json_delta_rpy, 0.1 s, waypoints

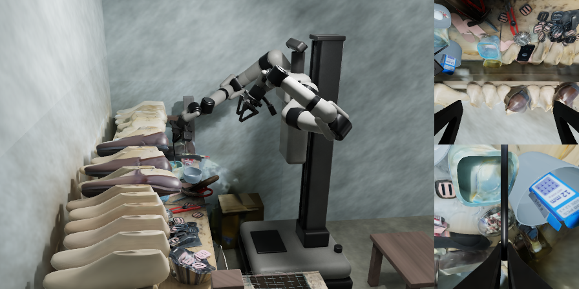R 543 -93 191, 40 -21 -89, 88 36 31, 6. L 276 247 407, 57 -3 -82, 2 100 -2, 89. Camera 512 1806 859, -9 -94 -34, -100 9 0

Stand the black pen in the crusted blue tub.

{"right": {"position": {"x": 0.5, "y": -20.6, "z": 1.6}, "rotation": {"roll": 1.1, "pitch": -0.4, "yaw": 0.0}, "grip": 0.00}}
